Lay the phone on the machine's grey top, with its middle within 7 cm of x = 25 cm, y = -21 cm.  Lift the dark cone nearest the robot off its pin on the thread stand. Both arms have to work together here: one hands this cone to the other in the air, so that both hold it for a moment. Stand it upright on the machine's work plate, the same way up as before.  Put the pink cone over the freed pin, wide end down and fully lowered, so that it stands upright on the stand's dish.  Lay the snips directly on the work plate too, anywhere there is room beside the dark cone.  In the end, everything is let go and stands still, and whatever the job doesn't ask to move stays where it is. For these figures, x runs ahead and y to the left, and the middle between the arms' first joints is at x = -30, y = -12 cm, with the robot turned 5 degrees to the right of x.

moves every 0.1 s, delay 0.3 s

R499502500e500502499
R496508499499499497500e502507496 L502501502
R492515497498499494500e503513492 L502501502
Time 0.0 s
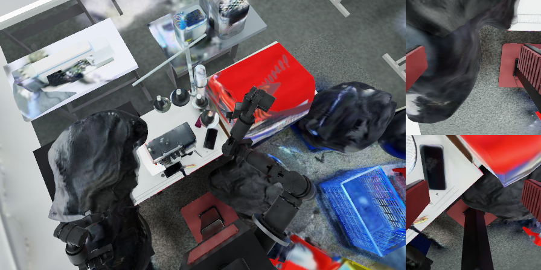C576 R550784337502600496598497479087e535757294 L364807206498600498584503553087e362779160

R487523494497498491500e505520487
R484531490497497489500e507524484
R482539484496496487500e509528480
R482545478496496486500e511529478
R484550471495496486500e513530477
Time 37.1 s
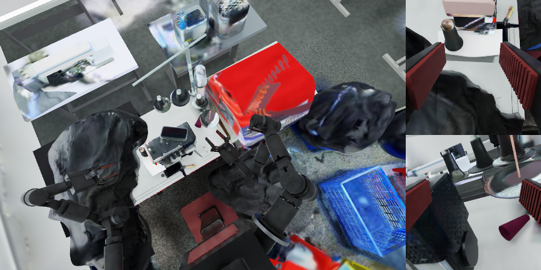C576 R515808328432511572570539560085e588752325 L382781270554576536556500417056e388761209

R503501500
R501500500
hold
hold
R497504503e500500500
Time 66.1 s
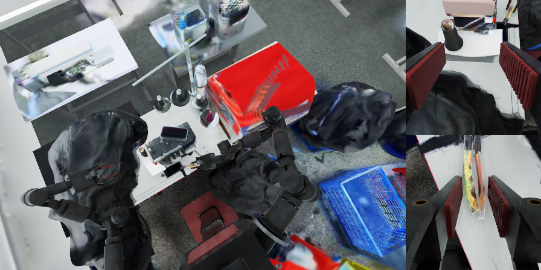C576 R481866285440580494489500599023e596752325 L382781270554576536556500417056e388761209

R500500500500500500490
R500500500500500500495
R500500500500500500495
R500498500500500500495
R500496500500500500505
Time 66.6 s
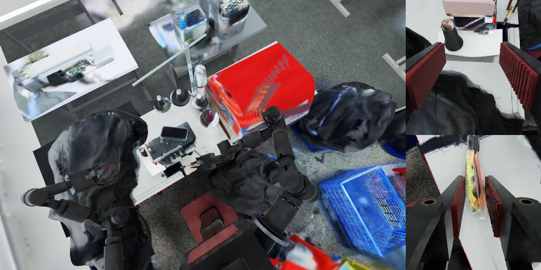C576 R481866285440580494489500599020e596752325 L382781270554576536556500417056e388761209

R499491500
R498487499
R491482494500501499500
R484478489500502497500
R473471480501503496500
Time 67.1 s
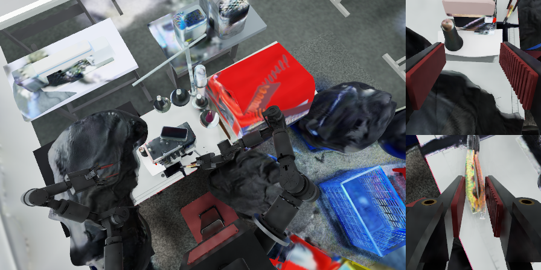C576 R481863285441580494489499599020e594751326 L382781270554576536556500417056e388761209

R466468474501503495500
R464467471500504495500
R465468473500506495500
R471473478500509496500
R477478481500512497500
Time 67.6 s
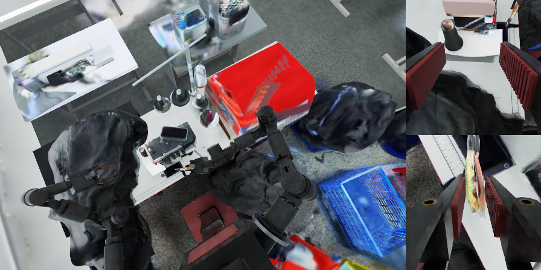C576 R470850276447585499497499600020e580751323 L382781270554576536556500417056e388761209

R482482485500514498500
R484484487499516498500
R485485488500517498500e464501477
R484485488500517498500e464499475
R485485488500515498500
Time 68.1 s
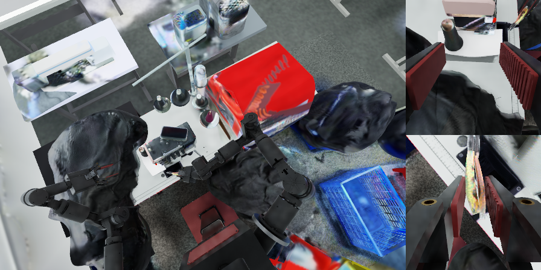C576 R459840268454588510522500598020e559752314 L382781270554576536556500417056e388761209

R487486489500514498500
R490490491500510499500
R493494493500506500500
R497497497500503500500
R499499498
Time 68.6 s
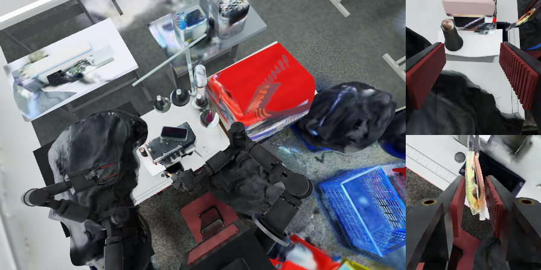C576 R453833263461590521547499588020e545753303 L382781270554576536556500417056e388761209

hold
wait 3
R495501502500501501500e498500498
R481503506500505502500e493502491
R464505510501508505500e486503481
R454507513503511507500e481504472
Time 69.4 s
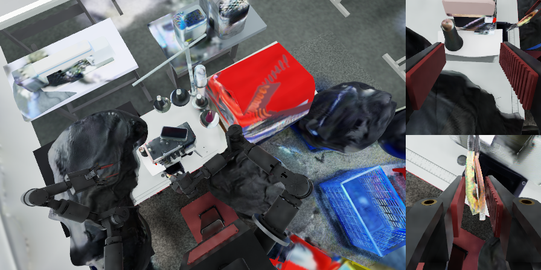C576 R452833263462590523550499586020e541753298 L382781270554576536556500417056e388761209

R452510516504512507500e478504465
R455511516505512506500e478504461
R462512516506511505500e479502461
R471511512506508504500e483501464
R481509509505506503500e488500472
